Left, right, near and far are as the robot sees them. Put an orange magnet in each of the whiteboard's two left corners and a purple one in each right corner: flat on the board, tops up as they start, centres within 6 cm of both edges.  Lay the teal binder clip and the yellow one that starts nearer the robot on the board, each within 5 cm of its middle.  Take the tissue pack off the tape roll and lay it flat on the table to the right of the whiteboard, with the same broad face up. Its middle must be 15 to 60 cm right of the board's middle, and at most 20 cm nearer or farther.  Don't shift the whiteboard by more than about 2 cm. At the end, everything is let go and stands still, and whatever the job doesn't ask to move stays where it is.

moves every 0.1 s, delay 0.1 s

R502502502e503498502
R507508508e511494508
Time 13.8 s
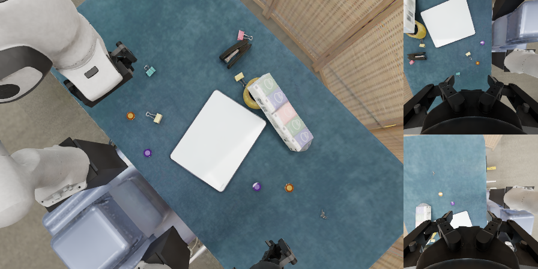C584 R527636199502600498421501439085e433553127 L449636298500600500421500439085e355553224

R515517516500499500500e523487517
R523531526500498501500e539480529
R530548536500498502500e557475542
R535564544499497504500e574473556
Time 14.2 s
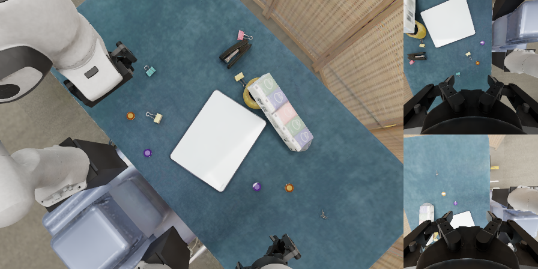C584 R532640203505600501422504438085e439550131 L449636298500600500421500439085e355553224

R537578548498497505500e586476567
R536588550498497505500e594483575
R534596549498497505500e597494580
R529601546499497505500e596505582
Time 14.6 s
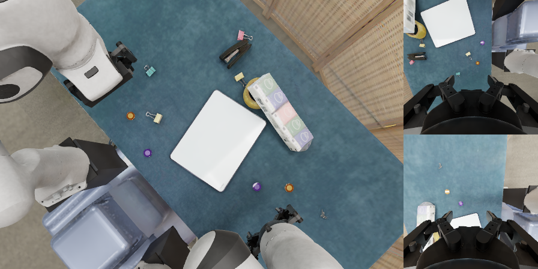C584 R540658214504600501424504436085e455545144 L449636298500600500421500439085e355553224

R523603540499498504500e590516580
R517600533499498504500e582525575
R511594526499499503500e571531567
R507582520e559533557
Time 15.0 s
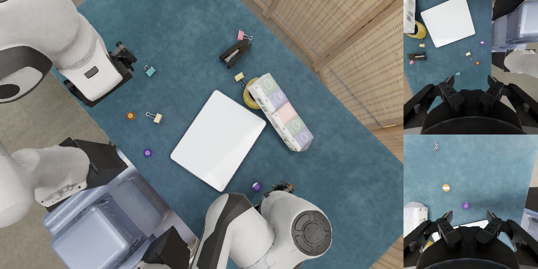C584 R546689225501600500426501433085e480549166 L449636298500600500421500439085e355553224

R505567514e546530546
R504547510e531524532
R504527507e518515520
R504513506
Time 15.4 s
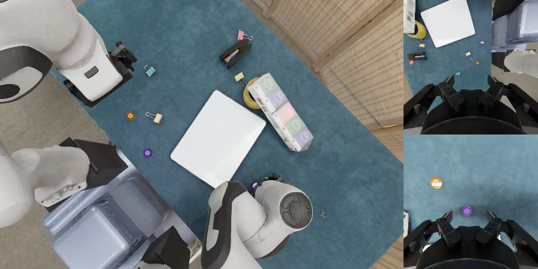C584 R546705227500600500427500432085e491555176 L449636298500600500421500439085e355553224

R504505504
R503503503
R501504502
R501504501
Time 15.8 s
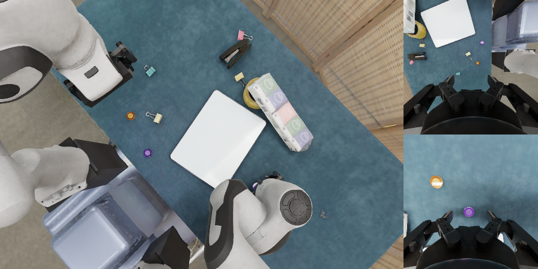C584 R547706228500600500427500432085e493556178 L449636298500600500421500439085e355553224

R500504501
R500504501
R501504501
R501504501
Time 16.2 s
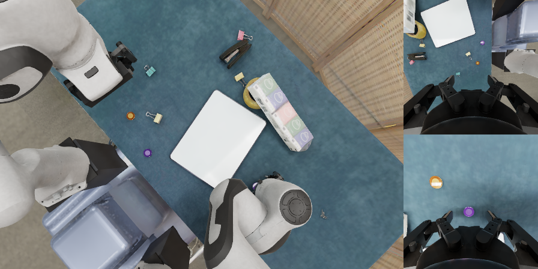C584 R547706228500600500426500433085e493556178 L449636298500600500421500439085e355553224

R501503501
R501502501
hold
hold
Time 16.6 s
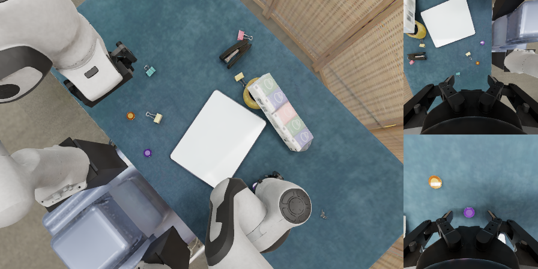C584 R547707229500600500425500433085e494557179 L449636298500600500421500439085e355553224

hold
hold
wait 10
R499499499500499500460
R499499499500499500460
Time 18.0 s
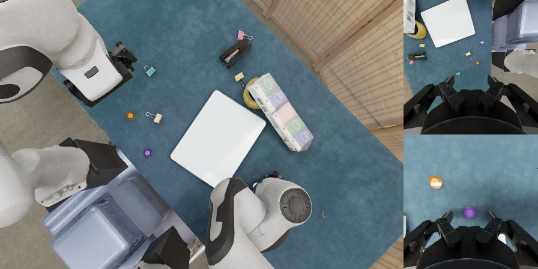C584 R547707229500600500425500433085e494557179 L449636298500600500421500439085e355553224

R499499499500499500460
R499499499500499500460
R499499499500499500460
R499499499500499500460
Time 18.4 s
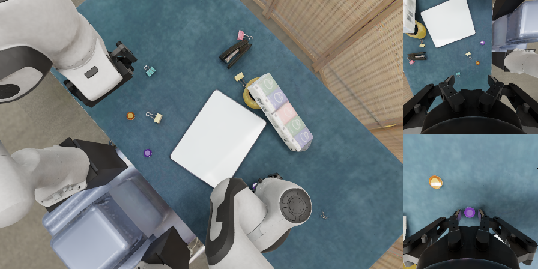C584 R547707229500600500425500433040e494557179 L449636298500600500421500439085e355553224

R499499499500499500465
R499500499500499500473
R499500499500499500473
R491488501500499500473
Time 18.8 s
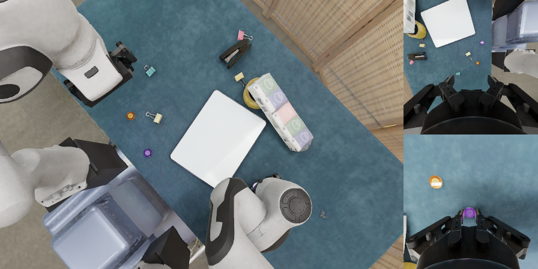C584 R547707229500600500426500433027e492556178 L449636298500600500421500439085e355553224

R483476503
R470471505
R459469505
R450475505
R446483504
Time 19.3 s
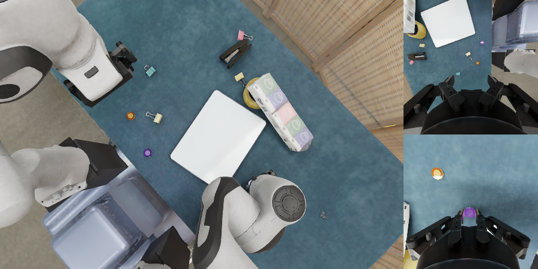C584 R541701232500600501427501431027e488554176 L449636298500600500421500439085e355553224

R446492504
R449498503
R456504503
R463508503
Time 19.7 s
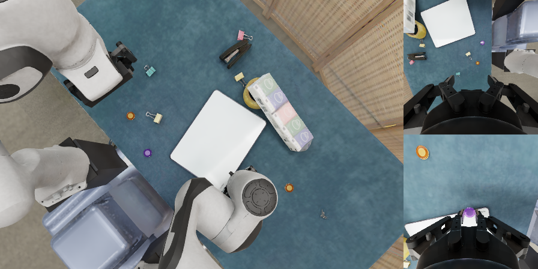C584 R525699235499600500427500431027e481551174 L449636298500600500421500439085e355553224

R473510502
R480512501
R490512500
R496512500
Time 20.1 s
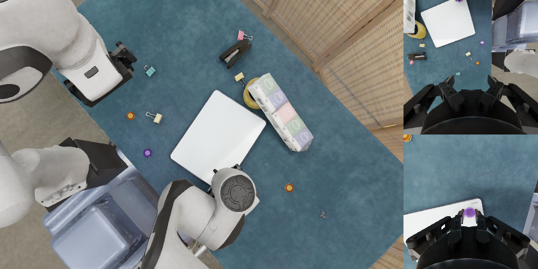C584 R516701236499600500427500432027e479550175 L449636298500600500421500439085e355553224

R500512500
R501512501
R501510501499501500531
R501509501499501500531
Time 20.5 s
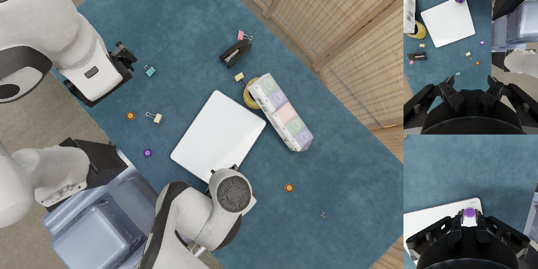C584 R515703236499600501427500432027e479551175 L449636298500600500421500439085e355553224

R502506501499501499531
R502504502500501499523
R502488502500502499538
R502473502500502499528
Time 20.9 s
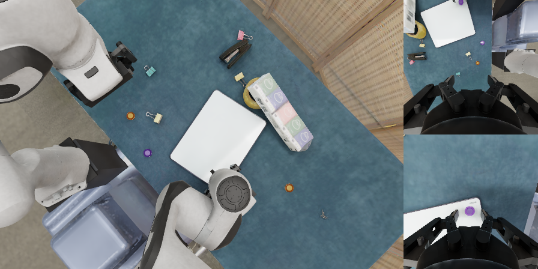C584 R515703236499600500427500432058e479551175 L449636298500600500421500439085e355553224

R502460502500502499527
R501450500499502500515
R500458499
R500471499
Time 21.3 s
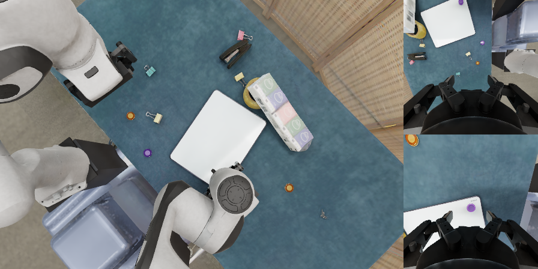C584 R515695236500600500427500432085e475548170 L449636298500600500421500439085e355553224

R499486498
R498497497
R498501496
R498502496
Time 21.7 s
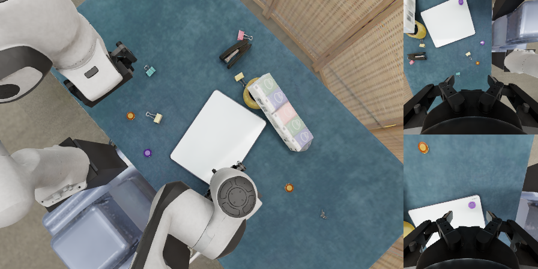C584 R516689237501600501427501432085e472546165 L449636298500600500421500439085e355553224

R499501497
hold
hold
hold
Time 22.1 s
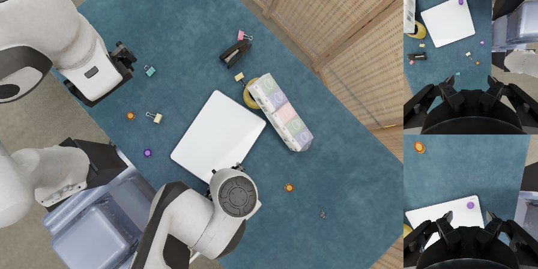C584 R515690236500600500426500433085e472546165 L449636298500600500421500439085e355553224

hold
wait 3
R507501503e504501504
R528504507e516505513
R559511510501500501500e533512525
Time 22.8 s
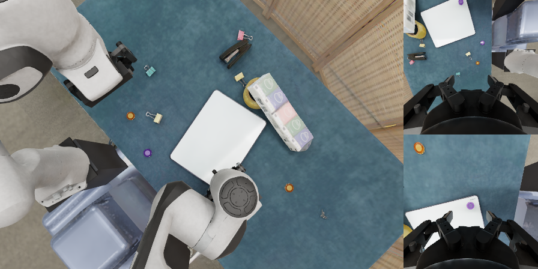C584 R516690236500600500426500433085e473547166 L449636298500600500421500439085e355553224

R594521510e554522537
R623534503e574533545
R598535501e564531540
R603544493e570538538
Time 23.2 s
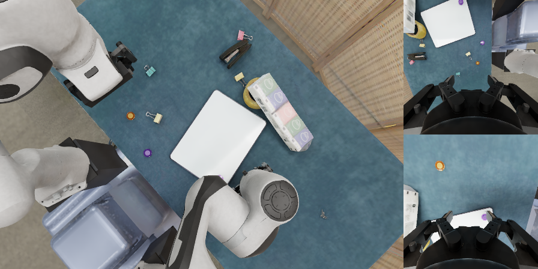C584 R539691235500600502425502434085e482550170 L449636298500600500421500439085e355553224

R598548486498498501500e568543531
R595545481e563543524
R578537482e551537517
R551526490e534526512
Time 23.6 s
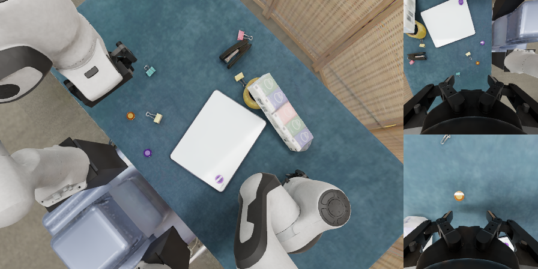C584 R566702229499600501425500434085e499559177 L449636298500600500421500439085e355553224

R526515500
R510506507
R504501508
R503500507
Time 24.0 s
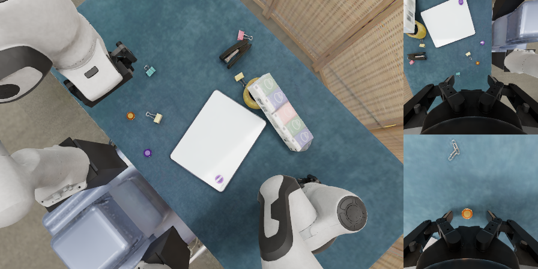C584 R575707226499600501425500433085e506564179 L449636298500600500421500439085e355553224

R503501504
R503502501
R503503498
R503504497
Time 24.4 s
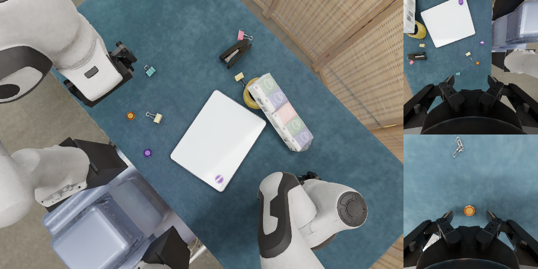C584 R575706228499600501426500432085e506564179 L449636298500600500421500439085e355553224

R502503498
R501502500
hold
hold
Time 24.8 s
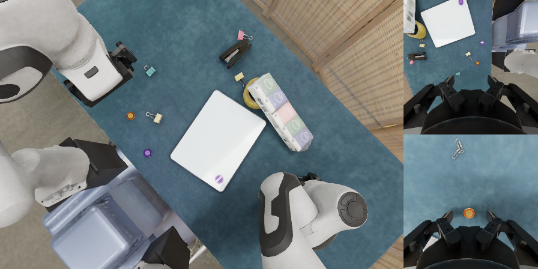C584 R575707227499600500426499432085e506565180 L449636298500600500421500439085e355553224

hold
hold
hold
R500499499500501499460
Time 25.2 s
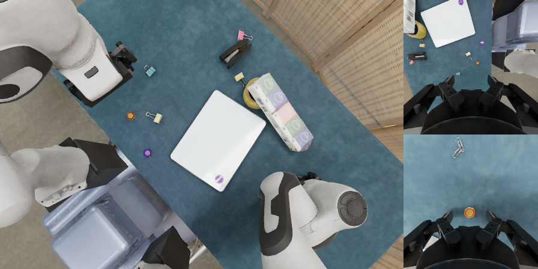C584 R575707228499600500426500432085e506565180 L449636298500600500421500439085e355553224

R500499499500501499460
R500499499500501499460
R500499500500501499460
R500499500500500499460
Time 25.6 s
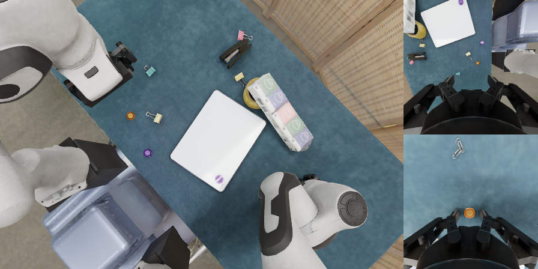C584 R575707227499600500426500432049e506565180 L449636298500600500421500439085e355553224

R500499500500500499460
R500499500500501499466
R499499499499501500473
R499499499499500500473
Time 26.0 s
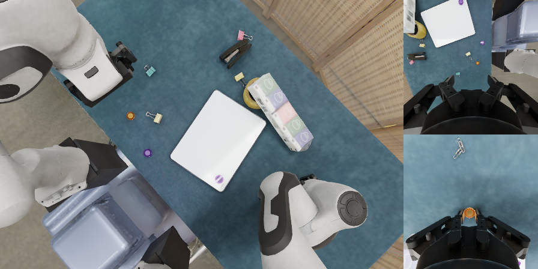C584 R576707228500600500426500433027e506565180 L449636298500600500421500439085e355553224

R499499499499500500473
hold
R499499498
R499499498
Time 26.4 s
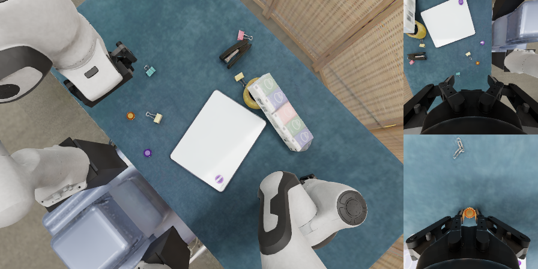C584 R576707228500600500426500433027e506565180 L449636298500600500421500439085e355553224

R499499498
R499499498
hold
hold
hold
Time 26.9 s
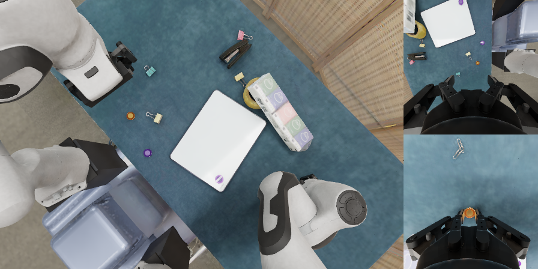C584 R576707228500600500426500433027e506565180 L449636298500600500421500439085e355553224

hold
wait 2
R499484499 L494495507
R499470499 L487490514
R500456500501499500490 L481485521
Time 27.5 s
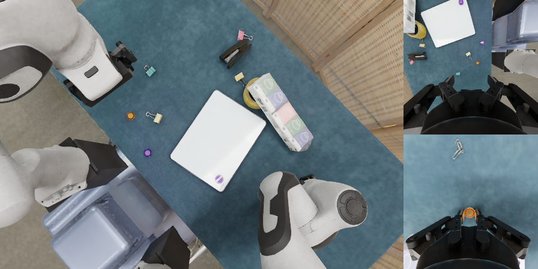C584 R575706227499600499426499433027e505564180 L448636298500600500421500438085e355553224

R500447500 L475481525
R499445500501498499490 L474482524
R498446499 L475483521
R494450503501497500490 L481489514
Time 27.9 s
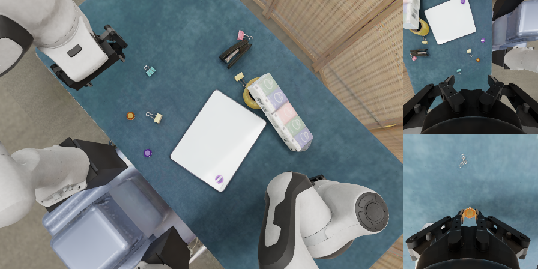C584 R576692228499600499426499433027e499558175 L444631304502600499422501438085e354553224

R490454507501497500490 L486493508501501502500
R483463517501496500490 L490497504501501502500
R477471527501496500490 L491498502502502503500
R471483535501496500490 L491498502502502503500
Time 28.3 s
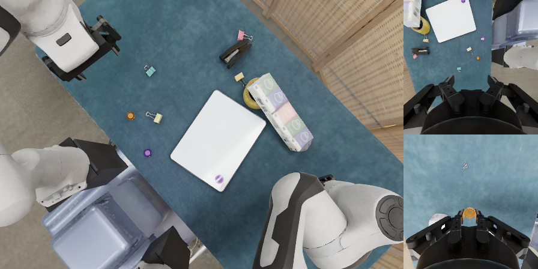C584 R574678230500600500427499431027e492553171 L442629306502600499422501437085e354553224

R468492540 L491498502502502503500
R468499541 L493498501
R469501540500498500490 L495498501
R470502540 L497499501
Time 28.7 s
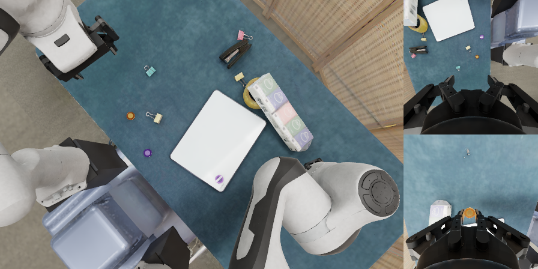C584 R564674241500600500429500430027e488552172 L441629307500600500421500439085e354554224

R471502540500497500490
R472502541
R473502543
R474502544501498501490
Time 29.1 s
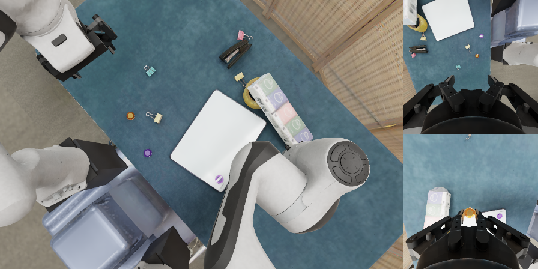C584 R554674251500600499430500428027e486552174 L440629307500600501421500439085e354554223

R475502546501497501490
R476504548
R477506549
R477507550500498501490
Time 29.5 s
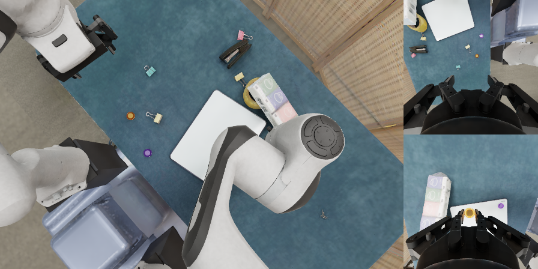C584 R545673262501600500432500427027e484553177 L440629307500600501421500439085e354554223

R476508550
R476508550500498501490
R475507551500497501490
R475507551500497501490
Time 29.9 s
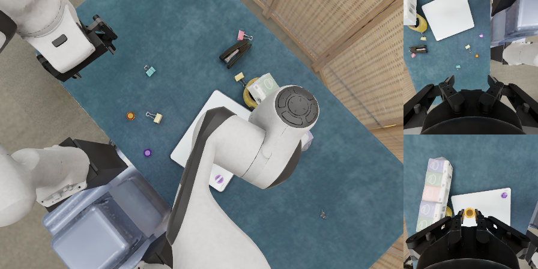C584 R535673275501600499433500426027e484555182 L440629307500600501421500439085e354554223

R475507551
R475507551
R475507552501498502490
R474509552501498502490
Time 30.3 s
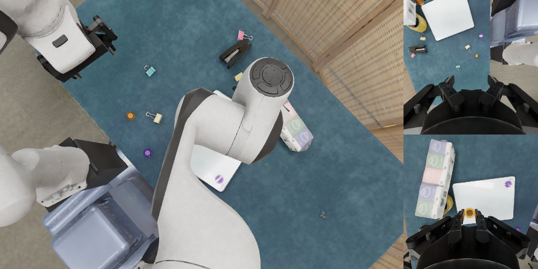C584 R527673285501600499434500424027e484557187 L440629307499600501421500439085e354554223

R474510552501498502490
R476520549501498502490
R477528546500498502490
R484541538500498502490
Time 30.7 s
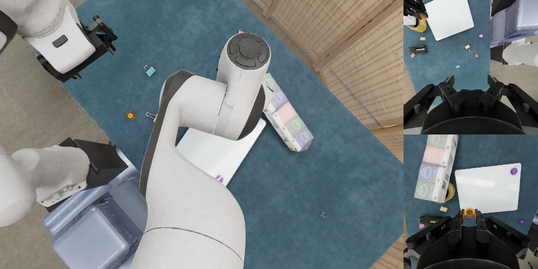C584 R519674296501600500436501423027e484561193 L440629307499600501421500439085e354554223

R490549531
R497555524501498502490
R501557520502498501490
R503553517503498501490
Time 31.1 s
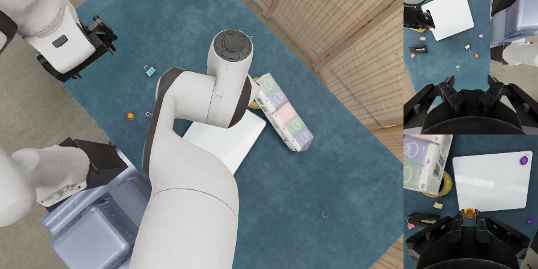C584 R514686300501600497437498422027e485567201 L440629307499600501421500439085e354554223

R503548516503498501490
R503539516503499501490
R503532516503499501490
R503524516503499500490
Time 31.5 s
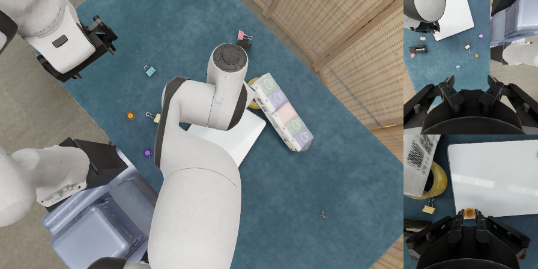C584 R514699301500600497438498421027e488573205 L440629307499600501421500439085e354554223

R503518516503499500490
R503514515503499500490
R503512515503500500490
R503510515503500500531
